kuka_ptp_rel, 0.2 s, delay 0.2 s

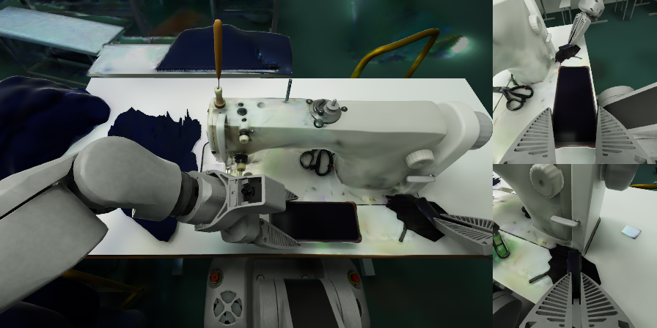R joints -109 -45 5 -121 35 -51 10, 465 -269 32, 58 28 -77, 42 -91 -1, 12. L joints 62 54 45 -99 -12 10 -54, 453 56 68, 10 -70 -71, -99 0 -13, 80. Camera 304 145 531, 51 0 -86, 1 -100 0

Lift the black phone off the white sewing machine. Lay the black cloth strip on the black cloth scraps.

R: PTP_REL {A1 -0.45, A2 0.08, A3 0.07, A4 -0.03, A5 -0.32, A6 0.81, A7 -0.04}
R: GRIP(51.6)
L: PTP_REL {A1 0.00, A2 0.00, A3 0.00, A4 0.00, A5 0.00, A6 -0.07, A7 0.00}
L: GRIP(38.7)
